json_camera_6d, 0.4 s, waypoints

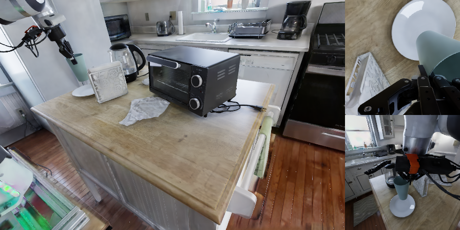R -490 -267 837, 23 71 67, -32 -59 74, 4. Camera 391, -8 -83 -55
{"arm": {"position": [-0.490, -0.267, 0.837], "rotation": [-0.919, 0.383, -0.093, -0.323, -0.594, 0.737], "gripper": 0.004}}

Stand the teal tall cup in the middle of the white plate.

{"arm": {"position": [-0.490, -0.253, 0.858], "rotation": [-0.915, 0.392, -0.092, -0.332, -0.605, 0.724], "gripper": 0.000}}
